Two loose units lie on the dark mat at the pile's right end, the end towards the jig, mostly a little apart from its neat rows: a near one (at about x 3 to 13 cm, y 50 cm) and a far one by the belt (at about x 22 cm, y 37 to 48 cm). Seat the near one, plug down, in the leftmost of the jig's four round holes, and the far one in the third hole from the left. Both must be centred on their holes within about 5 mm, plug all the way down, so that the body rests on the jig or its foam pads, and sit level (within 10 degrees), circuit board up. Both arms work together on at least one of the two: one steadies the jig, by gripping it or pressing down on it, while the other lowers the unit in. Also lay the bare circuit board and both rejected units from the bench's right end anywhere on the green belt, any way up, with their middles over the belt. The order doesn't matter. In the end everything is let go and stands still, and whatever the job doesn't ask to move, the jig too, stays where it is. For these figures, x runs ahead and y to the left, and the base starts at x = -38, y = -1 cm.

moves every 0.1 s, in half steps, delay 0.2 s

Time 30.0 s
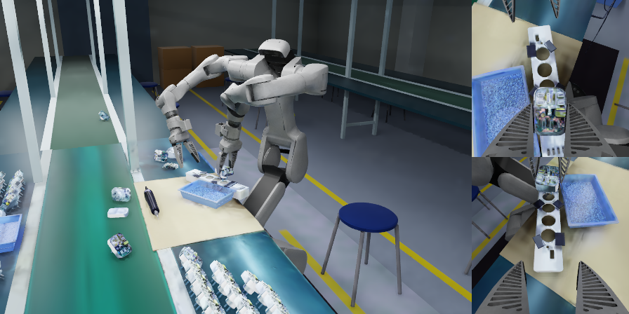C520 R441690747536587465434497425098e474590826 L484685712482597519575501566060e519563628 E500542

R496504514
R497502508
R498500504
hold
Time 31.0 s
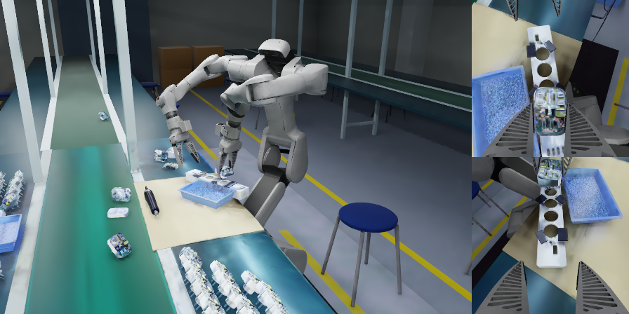C520 R442693749535588467434499425098e474590826 L484685712482596519575501566060e519563628 E500542

R505528488
R505518490
R503514492
R503514492
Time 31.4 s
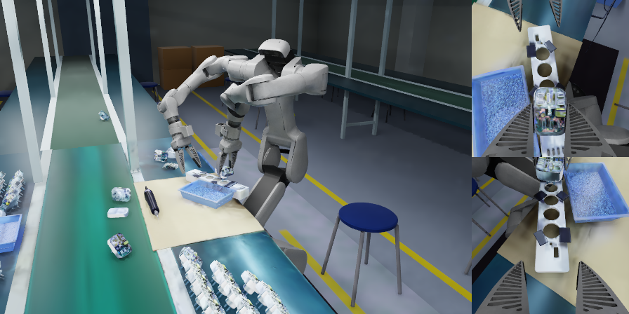C520 R443698747535588467434499425098e473591825 L484685712482596519575501566060e519563628 E500542

R505514493
R503512495
R503510495
R502512493
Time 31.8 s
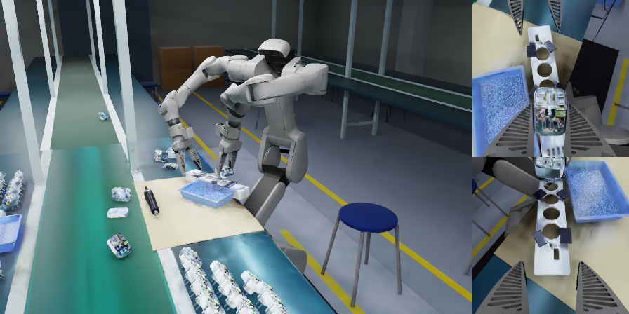C520 R444700747535588467434499425098e472591825 L484685712482596519575501566060e519563628 E500542

R503512495
R502508496
R500504497500500500495
R500504497500500500495
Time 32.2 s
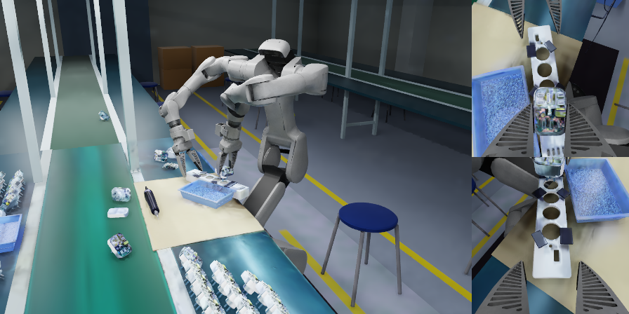C520 R445702746535588467434499425098e472592824 L484685712482596519575501566060e519563628 E500542

R500504497499500498489
R500502497499500498489
R500500497497500500489
R502498496498500501489
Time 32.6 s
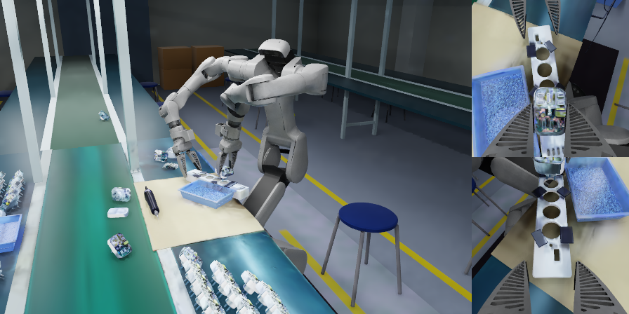C520 R445703746535588468434499425082e472592824 L484685712482596519575501566060e519563628 E500542

R502500499500500500489
R500502500500500500489
R500500500500500500495
R500500500500500500495
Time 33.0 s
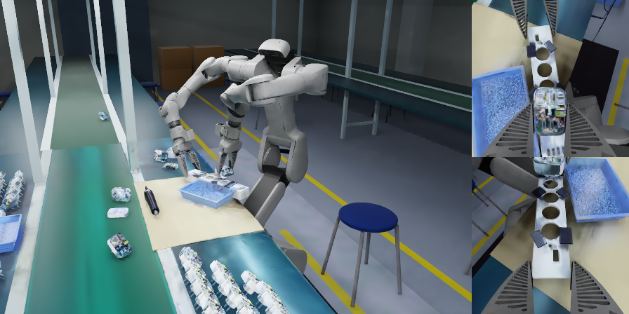C520 R445702746535588467434498425074e472592824 L484685712482596519575501566060e519563628 E500542

R500500500500500500495
R500500500500500500505
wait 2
L497504500
L497508500
L500516500
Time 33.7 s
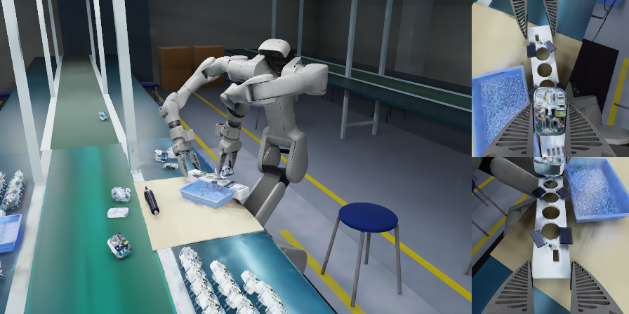C520 R445702746535588467434498425074e472592824 L483685712482596519575501566060e519563628 E500542

L501522502
L500522503
L501520504
L503516503
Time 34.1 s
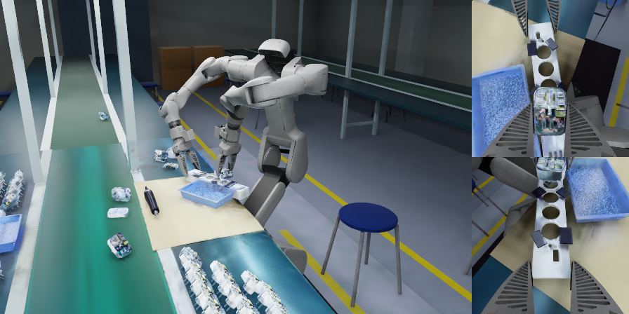C520 R445702746535588467434498425074e472592824 L483689712482597519575501566060e518565628 E500542

L503512503
L503508503
L503506503
L501508502
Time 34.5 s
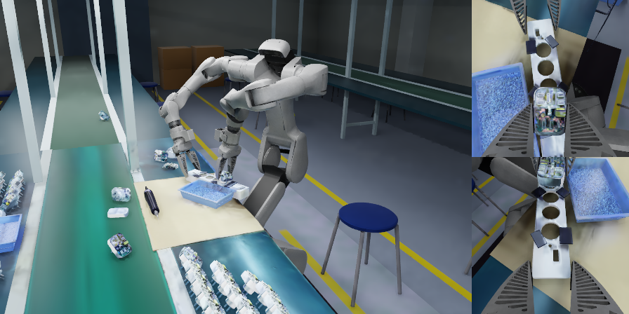C520 R445702746535588467434498425074e472592824 L483692712482597519575501566060e518567628 E500542

L501512502
L503510503
L501514502
L501512504
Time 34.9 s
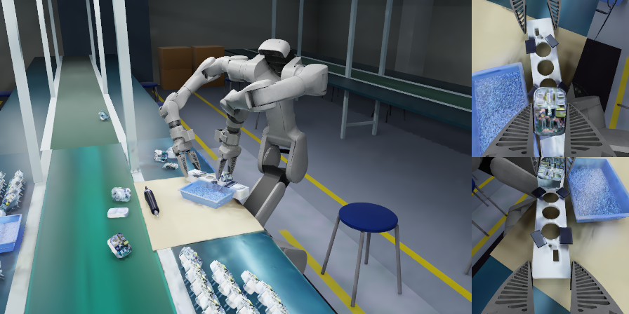C520 R445702746535588467434498425074e472592824 L483693712482597519575501566060e518568628 E500542

L501510502
L501508502
L501506502
L501504502
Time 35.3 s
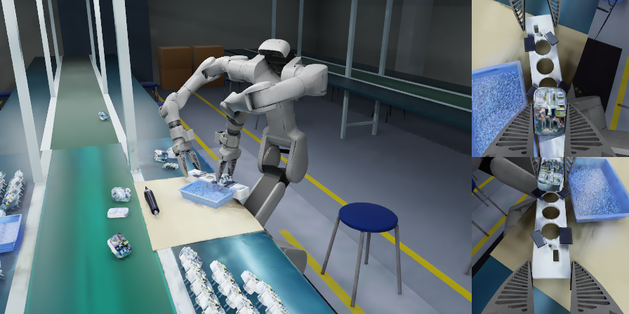C520 R445702746535588467434498425074e472592824 L483695712482597519575501566060e518570628 E500542

hold
hold
hold
R500500500500500500524 L501502502502500499517
R500502500500500500524 L501502502502500499516
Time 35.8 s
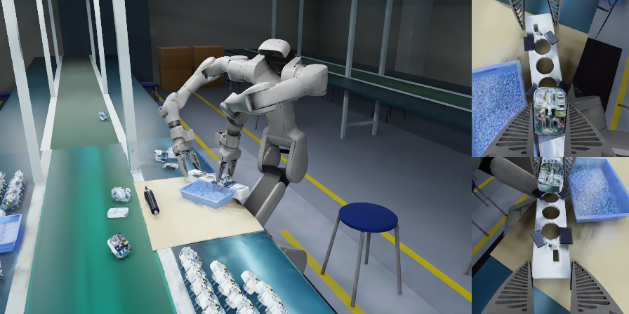C520 R445702746535588467434498425074e472592824 L483695712482597519575501566060e518570628 E500542

R500502500500500500516 L502500499500500500511
hold
R500496500 L502494499
R500492500 L502488499
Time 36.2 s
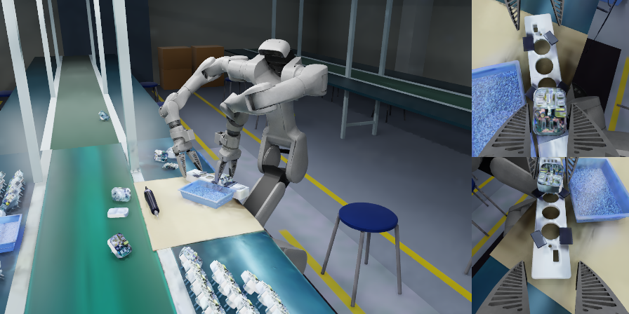C520 R445702746535588467434498425096e472592824 L483695712482596520575500566075e518570628 E500542

R500478500 L499470496
R500466500 L497456490503500500500
R500456503499504498500 L493456464507498502500
R498452510499506498500 L492460441511496501500
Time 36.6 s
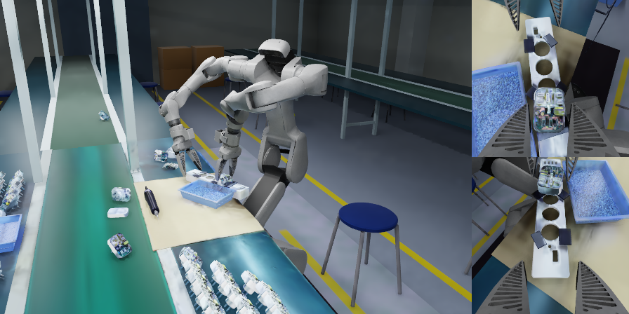C520 R444699745535588467435498424096e473591825 L482690712482596521575500566075e520568625 E500542

R499468508 L494476453506496500500
R498480513502508499510 L493490448507494502500
R491478518500512500510 L491496440513494502500e576524441
R488476523499514498506 L491498424514492501500e592528435
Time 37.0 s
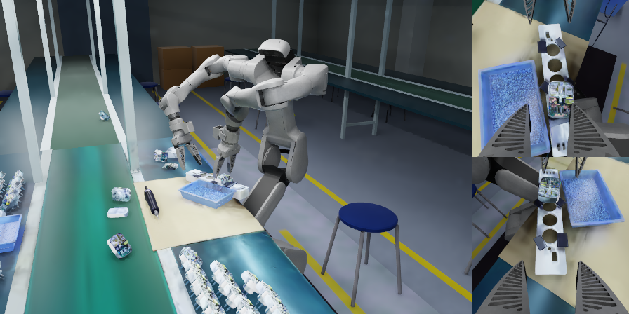C520 R444692747534588466432498427100e477590827 L481685703480595526574497567075e531566616 E500542

R493484516499508498500 L501502449508494501500
R487492522500512500500 L500502450508494501500
R482494531498516501500 L493500440511496504500
R477494538497520500500 L490500427512492505500
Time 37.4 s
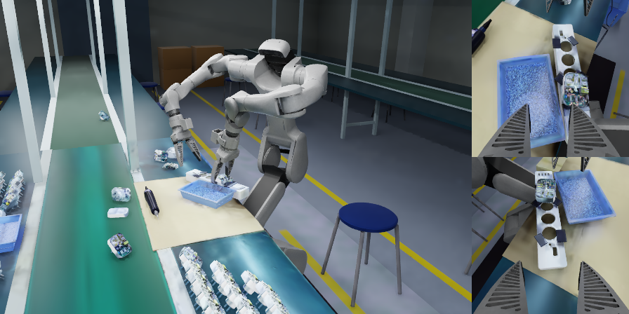C520 R442689751531587463427497432104e481589828 L479685691478592532571493570075e544569607 E500542

R482494526497516500500 L497500450510494502500
R482496526498516501500 L494500450510494502500
R479496531498520501500 L491500437510492505500
R474496538500522500500 L488498421511490507500
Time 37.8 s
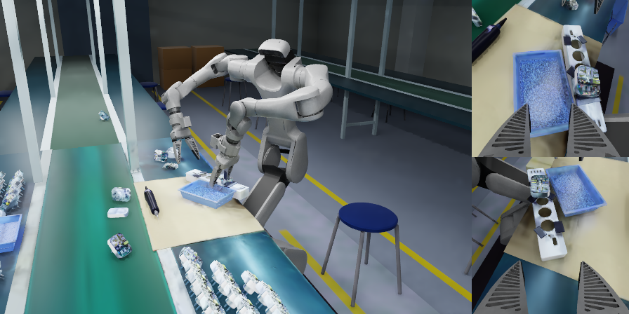C520 R438689757527587458419496441104e486588830 L478686680475589538570489571075e557570602 E500542

R479496528500516500500 L490498445507494505500
R479498528498516501500 L488498442507492505500e550512494
R476498534497520500500 L490498435509492508500e556516495
R476498539497522500500 L493502424509490508500
